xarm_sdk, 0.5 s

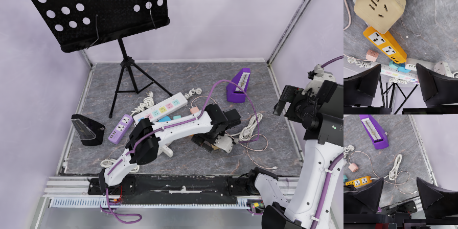R 220 -380 301, 75 -23 -62, -31 -95 -2, 79. L 218 -90 98, 16 -1 -99, -83 54 -14, 81. Camera -108 15 850, 49 3 -87, 1 -100 -3
right.set_servo_cartesian([219.6, -380.0, 300.6, -177.9, -51.5, -20.0])
right.set_gripper_position(757)
left.set_servo_cartesian([217.6, -90.2, 97.7, -171.8, 4.3, -122.7])
left.set_gripper_position(770)

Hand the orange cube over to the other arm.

right.set_servo_cartesian([220.3, -391.7, 307.3, -179.8, -53.5, -21.8])
right.set_gripper_position(764)
left.set_servo_cartesian([189.1, -175.8, 86.0, -171.4, 14.5, -165.6])
left.set_gripper_position(778)
